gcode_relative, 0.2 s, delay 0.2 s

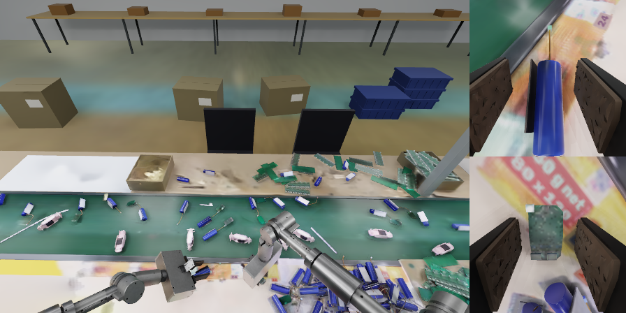R 413 -98 15, 0 -1 -100, 70 -71 1, 37. L 433 116 31, 37 -67 -64, -88 -48 -1, 43. Base. Camera 83 0 890, 75 -1 -66, -1 -100 0

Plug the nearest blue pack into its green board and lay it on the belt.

T1 G91 G1 X0.1 Y-0.2 Z-1.5 A0.0 B0.0 C0.0 S37.3
T2 G91 G1 X0.5 Y-1.9 Z-3.9 A0.0 B0.0 C0.0 S43.1
